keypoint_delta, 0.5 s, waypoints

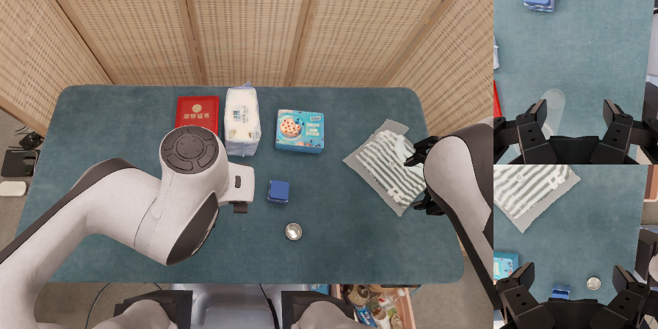R 365 540 166, -4 100 1, -5 1 -100, 85. L -70 619 144, -2 100 3, -4 3 -100, 62. Camera 856, 2 93 36, 100 -2 0

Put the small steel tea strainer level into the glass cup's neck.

R510505504502500497505498497 L569530491503499504501501492
